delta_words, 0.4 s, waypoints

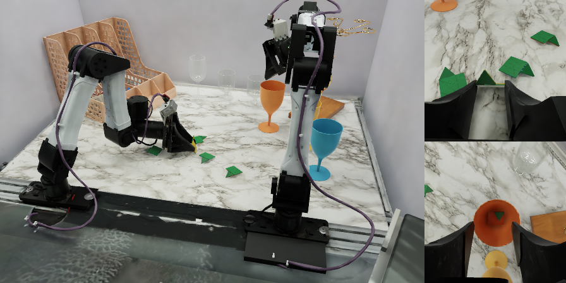R 200 472 1098, -47 65 60, 79 1 62, 52. L -68 657 959, 99 11 -2, -1 -4 -100, 39. Camera 687, 0 56 83, 100 0 0

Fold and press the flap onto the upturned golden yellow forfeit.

R right 0 tipaway 0 close 1 L left 41 down 4 near 5 tipnear 2 tipleft 2 open 23
